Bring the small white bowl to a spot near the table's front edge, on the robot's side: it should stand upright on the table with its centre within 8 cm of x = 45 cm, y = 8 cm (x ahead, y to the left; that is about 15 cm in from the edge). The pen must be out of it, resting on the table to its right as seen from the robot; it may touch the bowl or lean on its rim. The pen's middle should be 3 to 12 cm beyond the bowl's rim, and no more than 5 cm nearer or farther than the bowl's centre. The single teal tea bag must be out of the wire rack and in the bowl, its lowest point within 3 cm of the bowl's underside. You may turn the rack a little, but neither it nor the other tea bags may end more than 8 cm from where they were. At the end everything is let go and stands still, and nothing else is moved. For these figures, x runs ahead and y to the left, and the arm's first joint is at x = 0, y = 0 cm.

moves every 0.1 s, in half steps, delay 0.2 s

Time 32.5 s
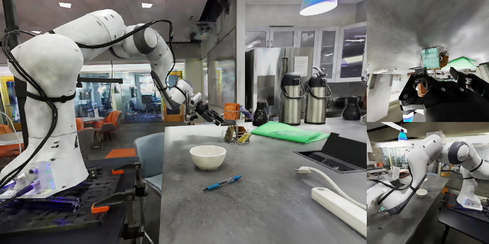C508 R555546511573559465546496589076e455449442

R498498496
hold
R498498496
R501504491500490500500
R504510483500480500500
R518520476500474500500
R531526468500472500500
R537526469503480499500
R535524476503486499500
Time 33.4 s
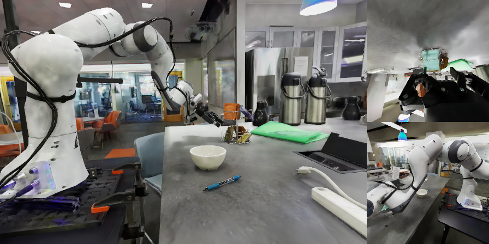C508 R556549509575559470538498592076e456447441

R522512488504490498500
R511504498504492498500
R504502505504494498500
R503500507504494498500
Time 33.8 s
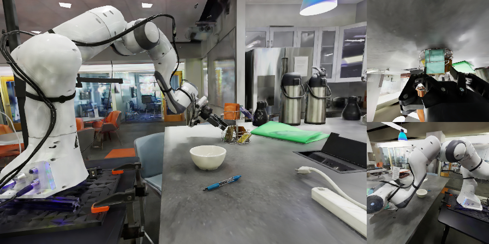C508 R560552505575560473535499594076e458447439

R503500507504494498500
R503500507504494498500
R503500502502496497500
hold
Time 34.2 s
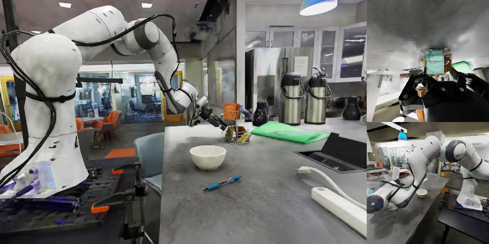C508 R560552506576560474533498594076e458447439

hold
hold
R498496499
R498496499
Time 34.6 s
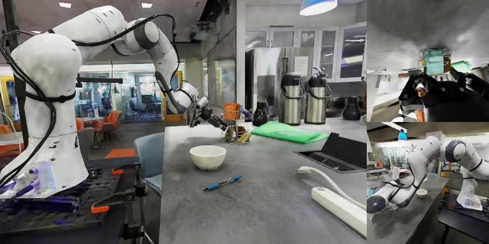C508 R561552506577559475533497595076e458447439

hold
hold
hold
hold
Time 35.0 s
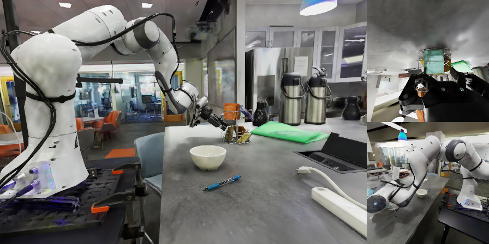C508 R561552506577559475533497594076e458446439

hold
R499500502500500500470
R500500500500500500470
R500500500500500500472
R500500500500500500482
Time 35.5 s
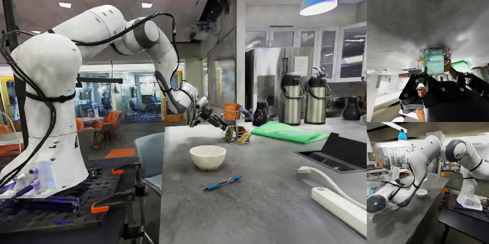C508 R561552506577559475533497594064e458446439

R500500500500500500491
R500500500500500500494
R500500500500500500495
R500500500500500500495
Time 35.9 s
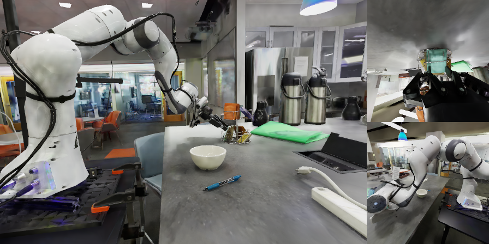C508 R561552506577559475533497594051e458446439

R498492499498500492460
R496486499495500482490
R491476499492500473490
R487468498487502465490
R484458499486502460490
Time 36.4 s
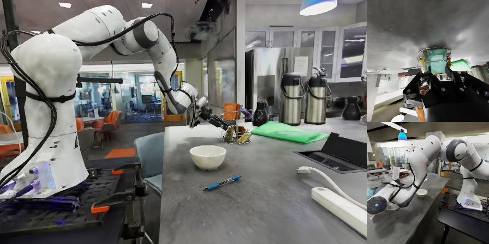C508 R561551506580554476532496595051e456446440

R482454502487502455490
R482452502489502459490
R484454502488502463490
R488454504491502470490
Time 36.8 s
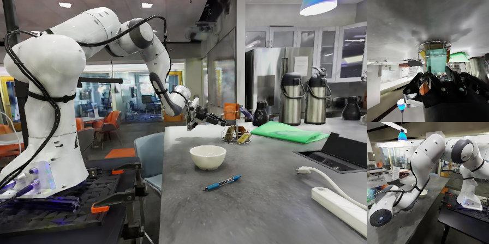C508 R558543506589536473531495595051e450446444

R489454502492502476490
R474452507497502493490
R457450510501502510490
R445448511505502525490
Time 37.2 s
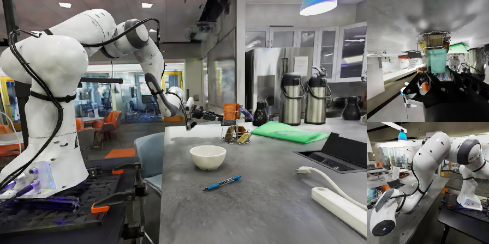C508 R555537507593524472530494595051e445444445

R435446507506504535490
R448464502503502531490
R464482496501502524490
R481502489496502517490
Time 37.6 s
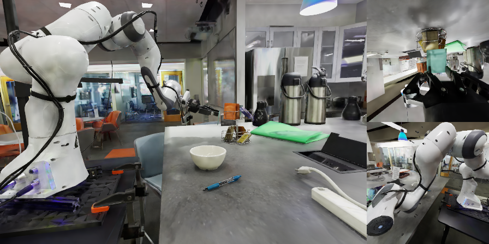C508 R548528510591533473531493595051e443438443

R491516489496502514490
R493520493495502511490
R495516497495502511490
R497510501497500508490
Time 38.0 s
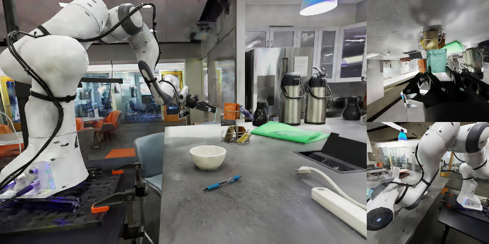C508 R546527509589536473531494595051e442434441

hold
hold
R501496503
R501496503
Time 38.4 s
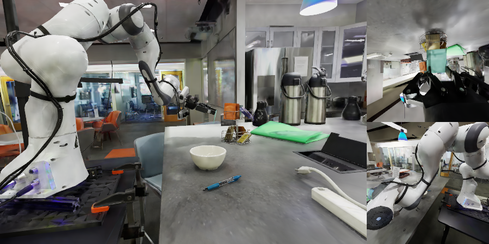C508 R546529509588539473531496595051e443433440

R501498503
hold
hold
hold
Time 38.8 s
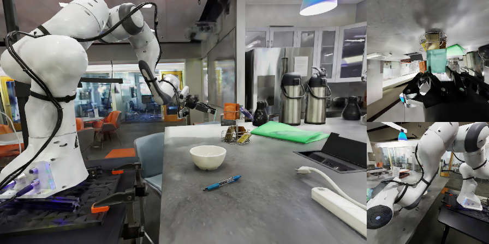C508 R546529509588539473531496595051e443432439

R496500473502500504490
R489500447502500508490
R479500397503500517490
R470496357507502522490
R461492328509502526490
R455488311511502527490
R449488305513500528490
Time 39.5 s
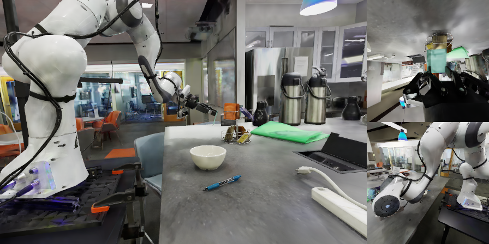C508 R545530496584547473532498595051e444424432

R448490304513500528490
R449492305512498525490
R451494306511498524490
R452496309509498526490
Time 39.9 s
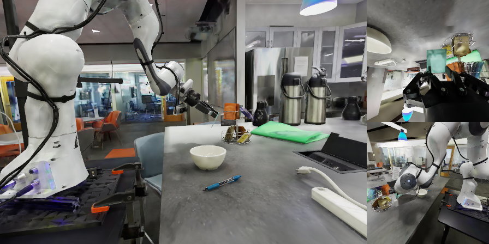C508 R541529470575561474534498594051e442410416

R452496312509498526490
R454494316508496527490
R456494317508496527490
R458506328508496524490
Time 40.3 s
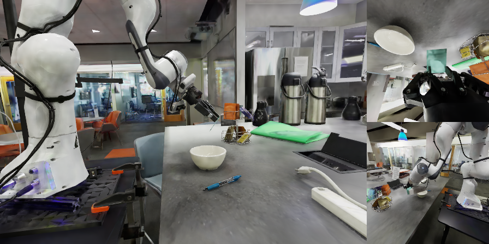C508 R538530444566572477535498594051e438402400

R459516338507496522490
R463546379506496516490
R467570416504498512490
R477588456502498508490
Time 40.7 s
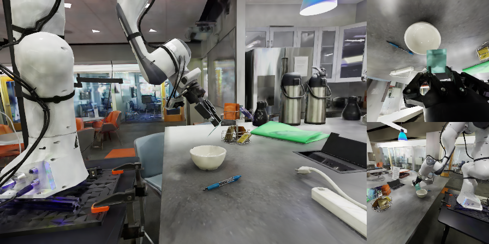C508 R534532420557580481534499594051e436398389

R486602481
R494596494
R503582499
R511566502
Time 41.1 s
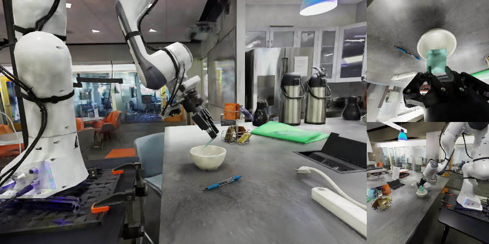C508 R530543414554582482532500595051e440399389

R511554505
R509540504
R508528503
R507520500
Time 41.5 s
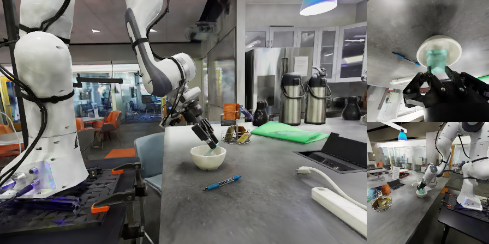C508 R530550414554582481533500595051e445402394

R506514499
R504512498
R504512498
R504512498
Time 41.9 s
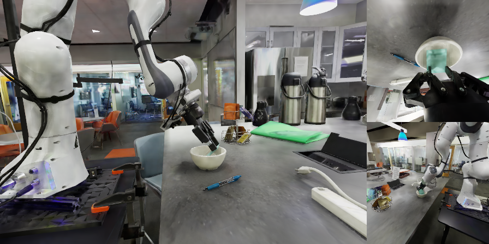C508 R531551414554582481533500595051e447403395

R504510498
R503506499
hold
hold
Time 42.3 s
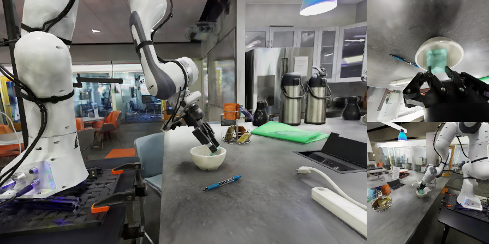C508 R531552414554582482533499594051e448404396

hold
R498496499
R498496499
R498496499
R498496499
R498496499
R498496499
R498496499
R498498499498500499517
R498498499498500499517
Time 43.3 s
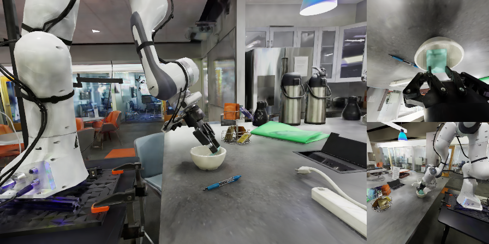C508 R531553414554582482533499594051e448404396

R489484502498500499517
R481472504498500499512
R465440510
R451412513
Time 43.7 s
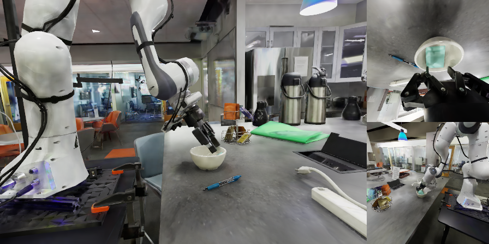C508 R531552414554582482533499594068e446403395

R441382513
R434364509
R437374501
R438392495
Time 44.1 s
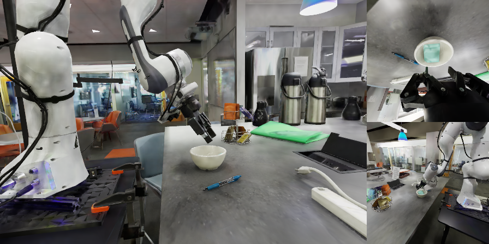C508 R527540419554582483533498594068e437399388

R452432489
R463464487
R473488487
R482500488495502504500
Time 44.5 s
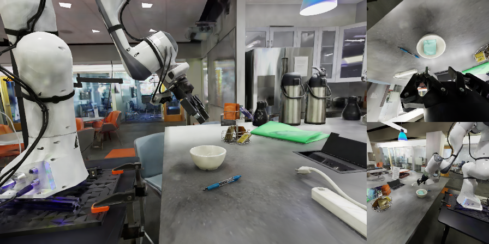C508 R522526419556581484533496594068e424395378

R487504491495502504500
R488504492495502504500
R492502494
R494500498
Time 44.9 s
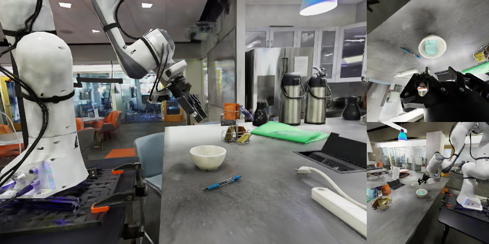C508 R520526418555582483533498594068e421394376

R497498498
hold
hold
hold
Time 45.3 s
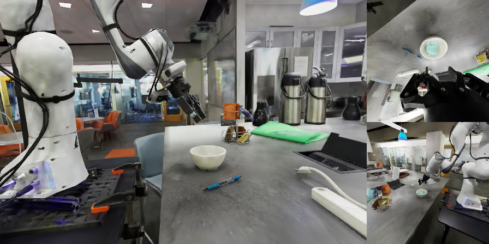C508 R519526418554582481533499594068e421394376

hold
hold
hold
hold
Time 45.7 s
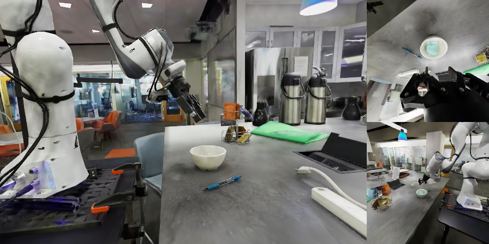C508 R519526418554582482533499594068e421394376

hold
hold
hold
hold
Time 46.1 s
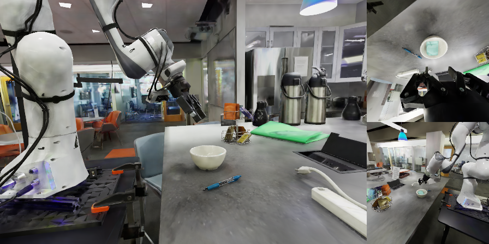C508 R519526418554582482533499594068e421394376

hold
hold
hold
hold
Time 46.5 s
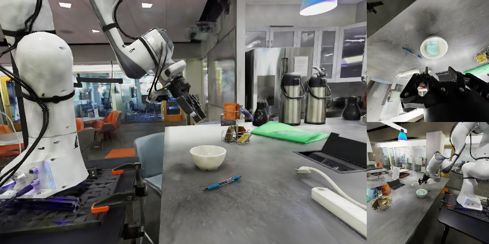C508 R519526418554582481534499594068e421394376

hold
hold
hold
hold
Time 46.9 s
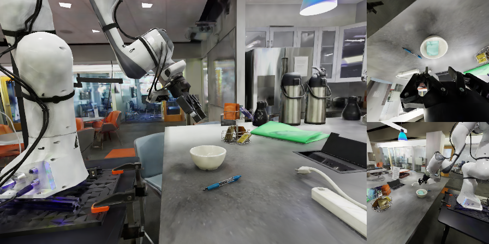C508 R519526418554582481534499594068e421394376

done
